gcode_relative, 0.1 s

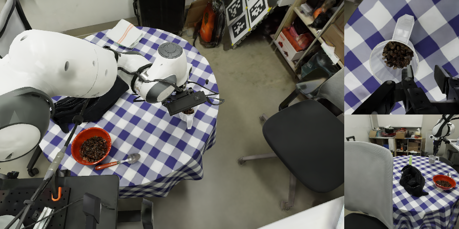R 459 -553 123, 3 -9 -100, -30 95 -10, 35. Camera 11 -503 921, 46 -2 -89, -5 -100 0

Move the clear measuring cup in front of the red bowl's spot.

G91 G1 X0.2 Y-0.5 Z-9.4 A0.0 B0.0 C0.0 S36.2
